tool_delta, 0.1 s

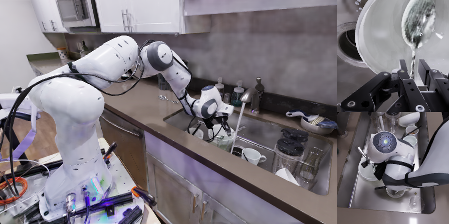R 362 593 842, 45 89 3, -7 0 100, 24. Camera 467, -1 46 89, 100 2 0

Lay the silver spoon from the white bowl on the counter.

R498506514500500500501
